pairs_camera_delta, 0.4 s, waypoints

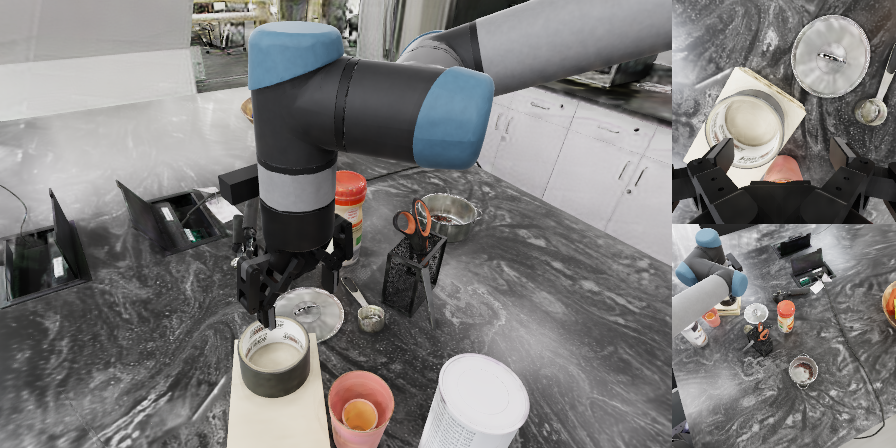R -43 96 481, -4 82 57, 75 -36 56, 84. Camera 504, 4 -82 -58

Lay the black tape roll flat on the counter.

position x=-2 y=+39 z=+25 grip=-48
